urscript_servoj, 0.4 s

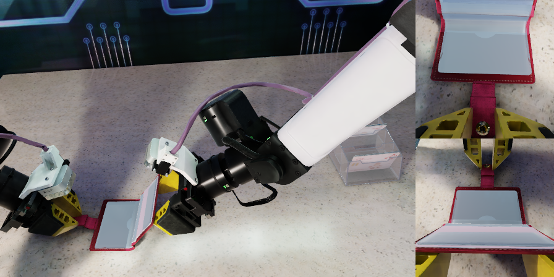R joints 46 106 45 20 -34 -26, 228 66 52, 3 84 -54, 100 -4 0, 60. L joints 7 102 46 -44 44 103, 239 217 20, -4 -70 -72, -100 5 1, 20. Camera -125 -4 495, 75 -3 -66, -7 -100 -4
servoj([0.7957, 1.8452, 0.7880, 0.3412, -0.5872, -0.4624]) # right
rq_move(94) # right
servoj([0.1199, 1.7718, 0.7987, -0.7604, 0.7649, 1.7892]) # left
rq_move(201) # left

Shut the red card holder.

servoj([0.8578, 1.8976, 0.8849, 0.3687, -0.5522, -0.3791]) # right
rq_move(218) # left
